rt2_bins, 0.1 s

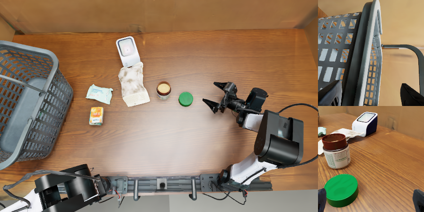R 371 -215 94, 58 79 -18, 80 -60 -2, 92. L 36 567 298, 82 53 -21, 17 12 98, 55. Camera 52 18 902, 31 -1 -95, -2 -100 0

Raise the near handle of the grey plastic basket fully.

0 128 128 128 128 128 128 19 132 127 127 127 128 128 115
